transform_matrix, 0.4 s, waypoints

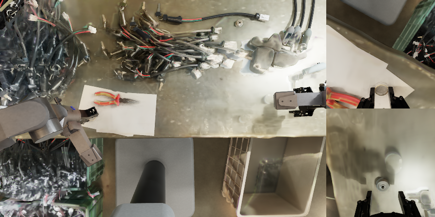R 354 -495 37, 0 0 -100, 100 -2 0, 51. L 319 192 17, 0 0 -100, -48 88 0, 25. Camera 316 -66 699, 4 1 -100, -2 -100 -1
right matrix: 0.020 1.000 -0.002 0.354 1.000 -0.020 0.001 -0.495 0.001 -0.002 -1.000 0.037; gripper: 0.051
left matrix: -0.878 -0.479 0.000 0.319 -0.479 0.878 -0.003 0.192 0.001 -0.002 -1.000 0.017; gripper: 0.025

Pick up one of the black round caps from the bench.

right matrix: 0.020 1.000 -0.002 0.352 1.000 -0.020 0.001 -0.489 0.001 -0.002 -1.000 0.029; gripper: 0.046
left matrix: -0.879 -0.477 0.000 0.320 -0.477 0.879 -0.002 0.192 0.001 -0.002 -1.000 0.016; gripper: 0.038
